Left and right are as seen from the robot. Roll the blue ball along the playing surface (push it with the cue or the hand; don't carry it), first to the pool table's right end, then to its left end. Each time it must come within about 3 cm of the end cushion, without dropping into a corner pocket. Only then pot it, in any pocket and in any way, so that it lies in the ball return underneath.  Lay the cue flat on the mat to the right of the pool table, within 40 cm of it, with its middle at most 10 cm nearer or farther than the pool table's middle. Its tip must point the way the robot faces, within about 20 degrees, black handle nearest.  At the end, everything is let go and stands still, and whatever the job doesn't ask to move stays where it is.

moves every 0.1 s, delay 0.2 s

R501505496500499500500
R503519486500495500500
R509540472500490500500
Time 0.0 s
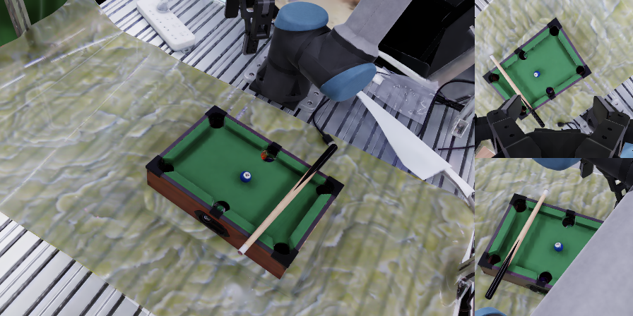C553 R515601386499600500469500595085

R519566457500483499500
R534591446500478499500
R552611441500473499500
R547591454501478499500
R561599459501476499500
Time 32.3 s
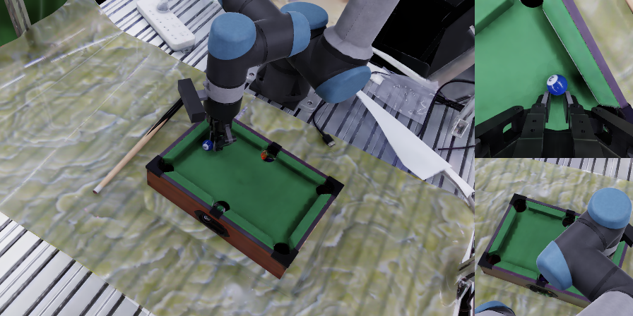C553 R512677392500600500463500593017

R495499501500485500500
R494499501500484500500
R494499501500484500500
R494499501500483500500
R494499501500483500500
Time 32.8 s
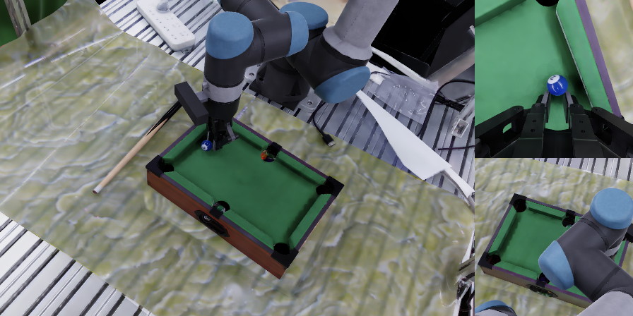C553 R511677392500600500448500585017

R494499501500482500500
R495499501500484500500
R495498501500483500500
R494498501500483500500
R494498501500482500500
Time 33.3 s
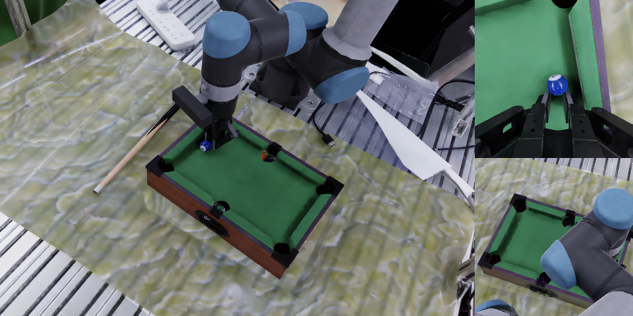C553 R510678393500600500434500575017

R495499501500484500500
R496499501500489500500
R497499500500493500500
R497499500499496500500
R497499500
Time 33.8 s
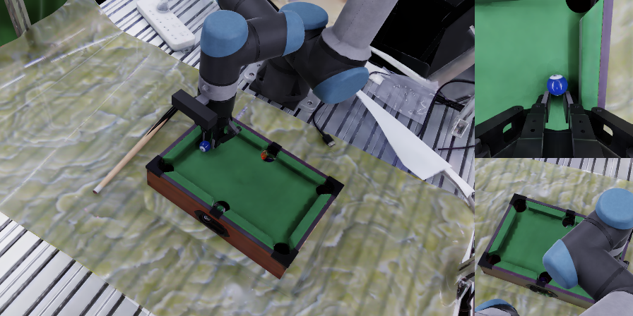C553 R509677393500600500422500563017

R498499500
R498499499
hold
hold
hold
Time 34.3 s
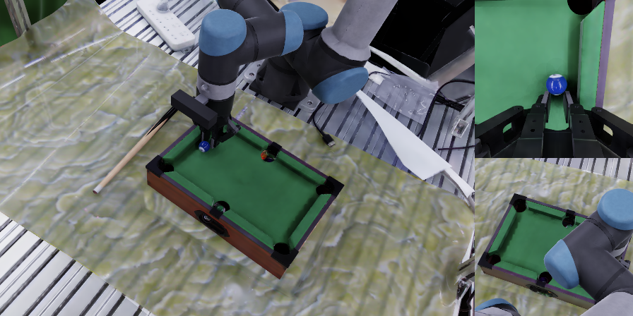C553 R509677393501600500420501560017

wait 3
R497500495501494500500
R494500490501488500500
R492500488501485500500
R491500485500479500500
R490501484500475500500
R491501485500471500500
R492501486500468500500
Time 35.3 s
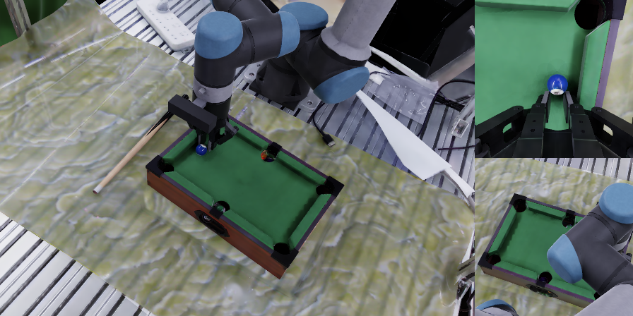C553 R506677390500600500414500551017

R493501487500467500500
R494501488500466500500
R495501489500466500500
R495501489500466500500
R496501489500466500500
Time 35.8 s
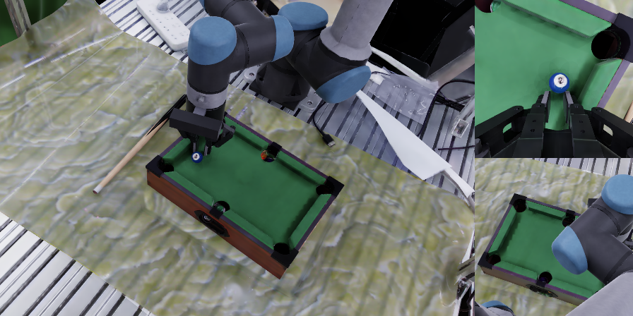C553 R504677386500600500402500522017

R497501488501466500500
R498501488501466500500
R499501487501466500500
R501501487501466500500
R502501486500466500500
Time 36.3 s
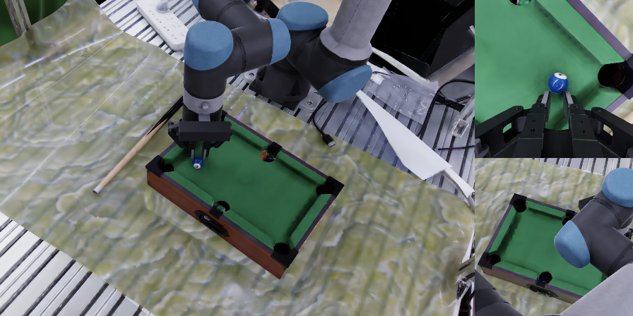C553 R502677383500600500401500487017

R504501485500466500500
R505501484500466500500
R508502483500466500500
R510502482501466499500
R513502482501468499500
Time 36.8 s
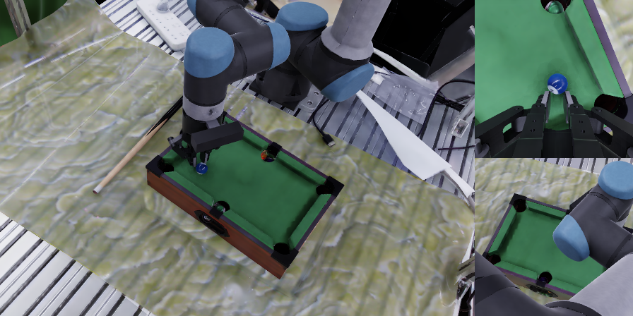C553 R503677378500600500411499454017

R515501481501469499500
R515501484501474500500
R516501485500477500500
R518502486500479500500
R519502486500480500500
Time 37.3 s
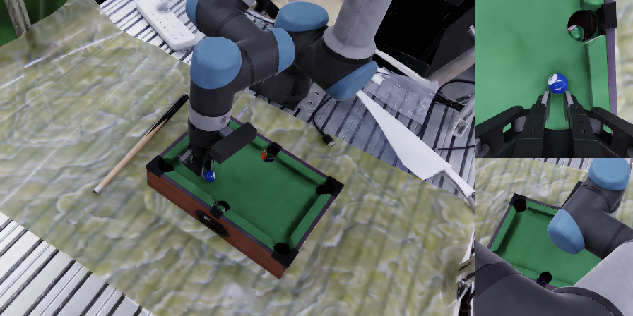C553 R506677373500600500430500428017

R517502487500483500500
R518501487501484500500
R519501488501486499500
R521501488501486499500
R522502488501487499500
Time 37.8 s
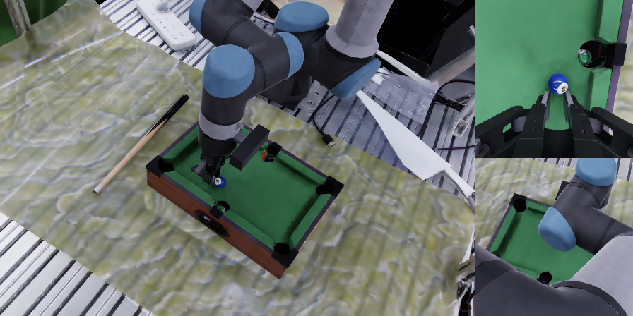C553 R511677369500600500445499416017

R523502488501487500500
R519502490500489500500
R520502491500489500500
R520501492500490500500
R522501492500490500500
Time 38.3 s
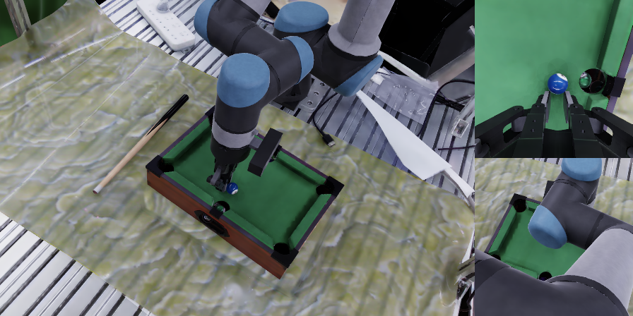C553 R517677365500600500456500410017

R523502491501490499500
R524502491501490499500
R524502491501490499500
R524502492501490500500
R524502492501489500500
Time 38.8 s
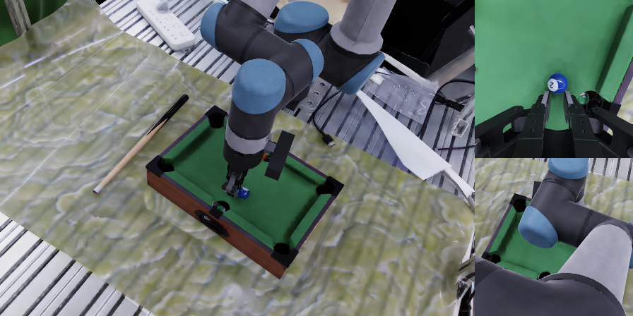C553 R523677362500600500465500406017

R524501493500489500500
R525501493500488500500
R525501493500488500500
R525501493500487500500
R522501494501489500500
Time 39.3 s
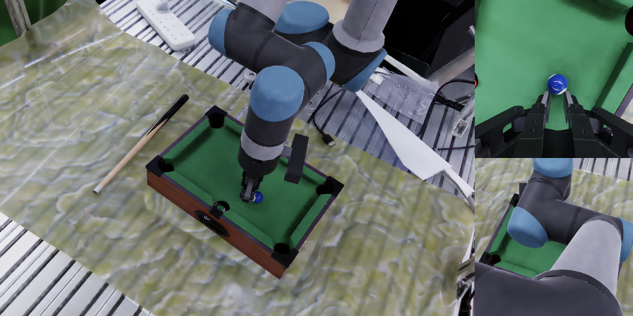C553 R530677359500600500476500403017

R522502495501487500500
R522502495501486500500
R523502496501484500500
R522502496501484500500
R522502497501483500500
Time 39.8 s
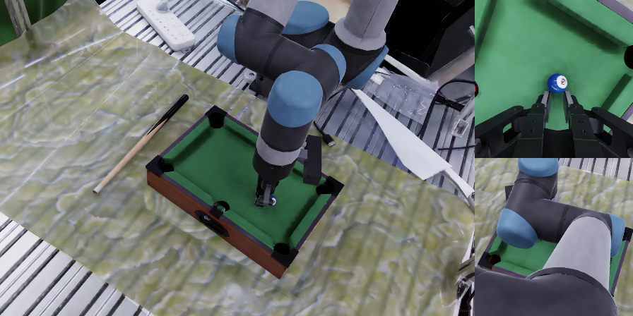C553 R536677357500600500488500401017

R520501498501482500500
R519501498501482500500
R517501499501483500500
R516502499501483500500
R515502499501484500500
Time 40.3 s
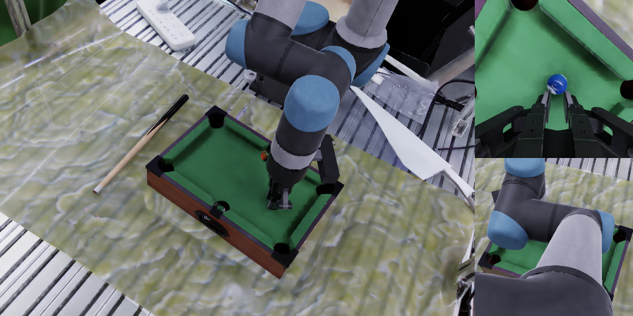C553 R542677356500600500505500400017

R514502500501484500500
R513502500500485500500
R511501500500487500500
R510501501500487500500
R509502501501488500500
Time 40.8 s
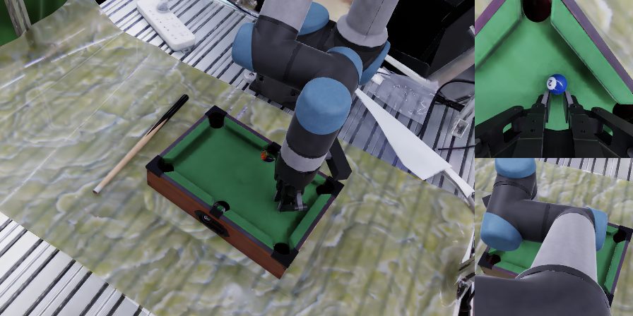C553 R546677355500600500521500402017

R509502502501488499500
R508502502501489499500
R508502502501490499500
R507502502501491500500
R507501501501491500500
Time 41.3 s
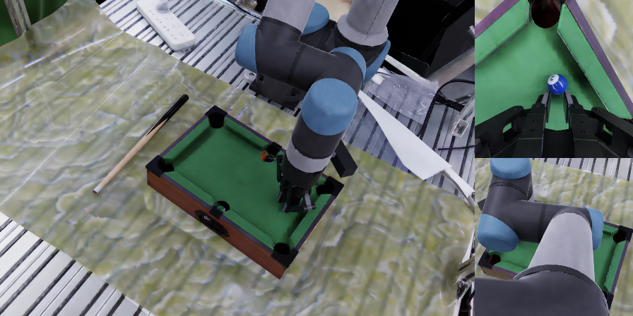C553 R549677355500600500533500406017

R506501501501493500500
R505501501501493500500
R505501502501493500500
R505502502500493500500
R505502502500493500500
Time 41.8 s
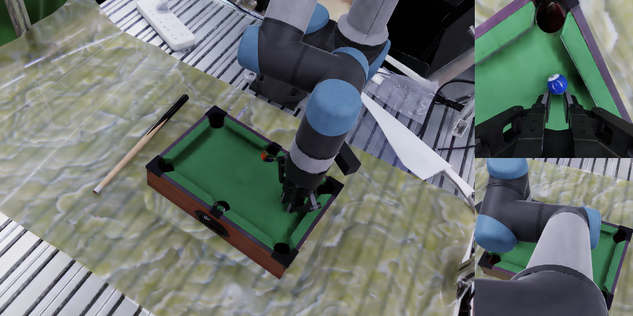C553 R550677355500600500540500408017

R505502502500493500500
R505502502501492500500
R505501502501492500500
R506501502501492500500
R505501502501492500500
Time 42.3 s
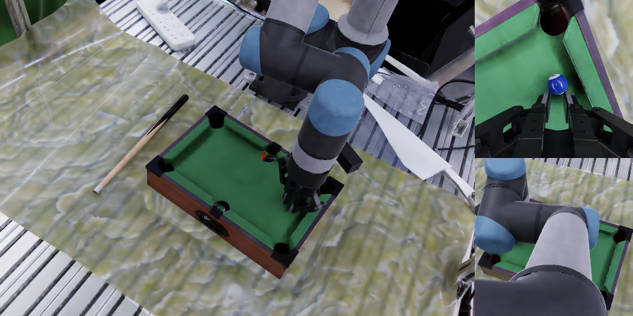C553 R551677355500600499546500411017

R504501502501494500500
R503501502500495500500
R502501502500497500500
R502501501
R502501502
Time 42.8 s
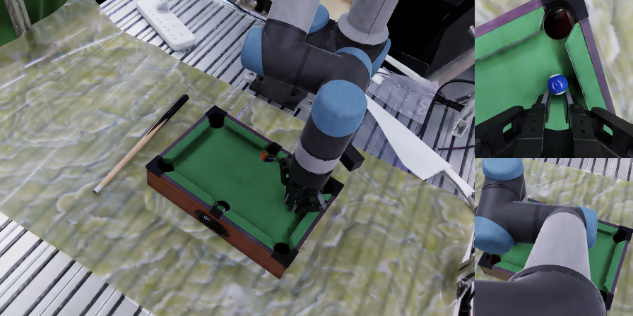C553 R553677355500600500552500415017

R502501502
R501501502
hold
hold
hold
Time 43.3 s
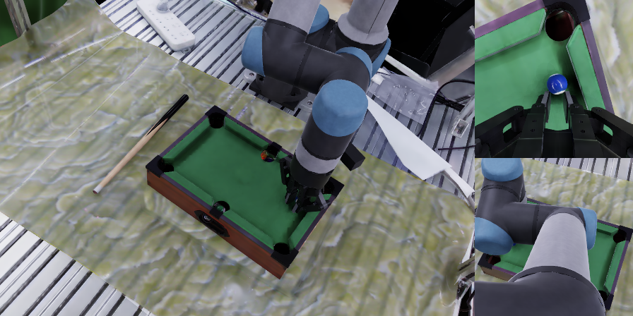C553 R553677355500600500553500415017

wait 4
R503500502500492500500
R507500504500484500500
R510500508500485500500
R513500511500489500500
R514500514500501500500
R514500516500512500500
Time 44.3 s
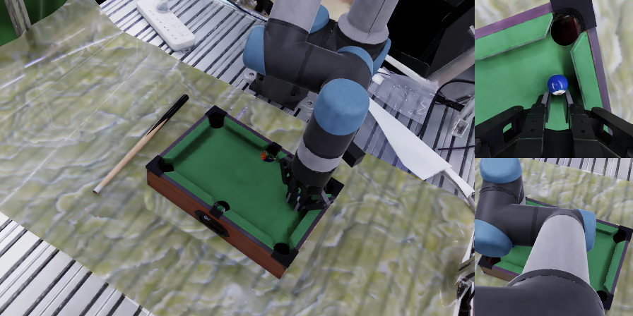C553 R554677356500600500560500420017

R514500517500521500500
R513500517500527500500
R514500516500531500488
R514500515500532500488
R516500514501531500488
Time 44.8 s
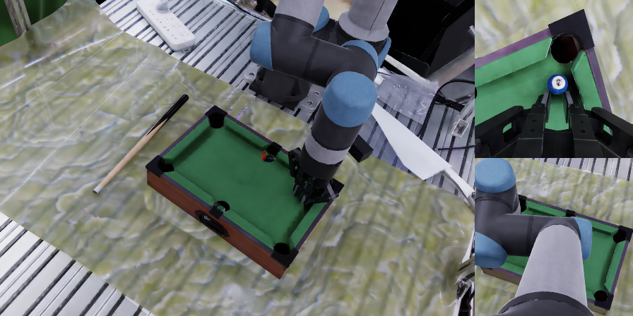C553 R558677361500600500550500414017

R517501512501528500490
R514500509501521500495
R510500507501513500500
R505488504500507500500
R500477502500503500500
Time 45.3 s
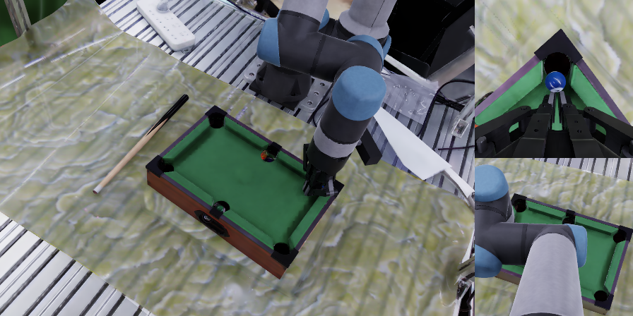C553 R562677364500600500522500403005

R495458501500502500540
R492442499500501500540
R490438498500501500540
R489440498500500500540
R491455499500500500540
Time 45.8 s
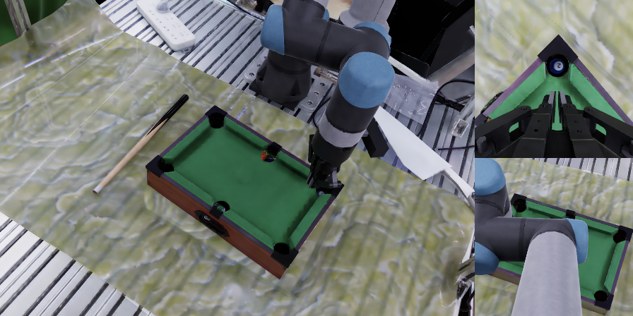C553 R562669365500600500518500402010

R494470499500500500540
R496483500500500500540
R498491499500500500540
R498495499500500500535
R499497499500500500523
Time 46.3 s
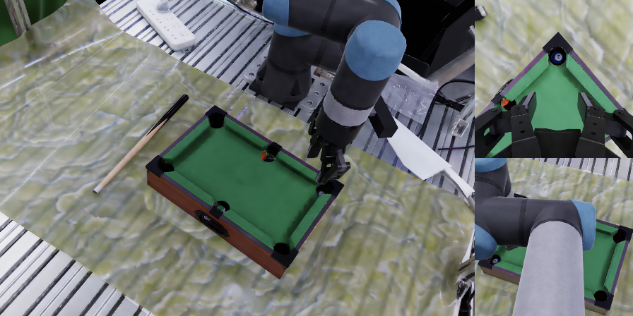C553 R560657365500600500518500402056

R499498499500500500509
hold
hold
hold
hold
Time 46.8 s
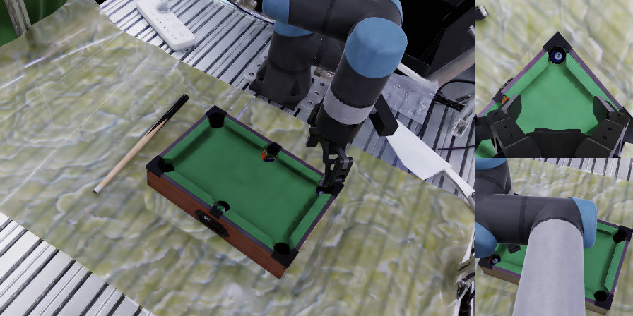C553 R560655365500600500518500402085

hold
hold
hold
hold
hold
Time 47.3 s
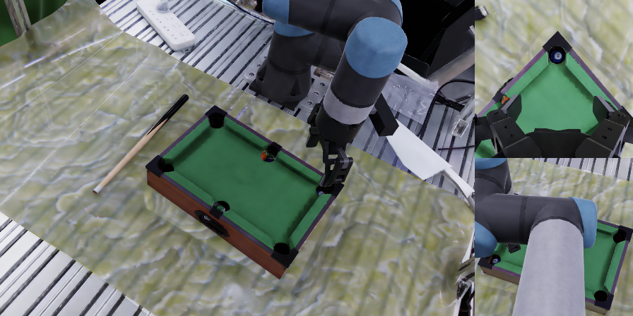C553 R560655365500600500518500402085

hold
hold
hold
hold
hold
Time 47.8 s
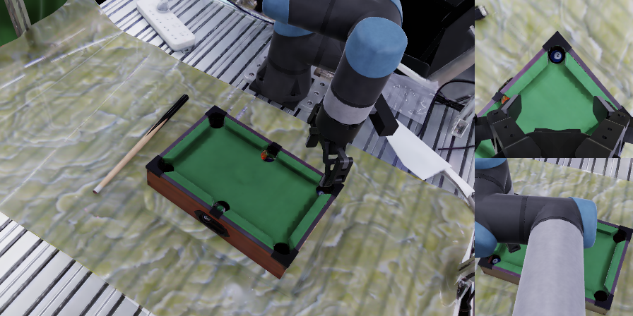C553 R560655364500600500518500402085

done
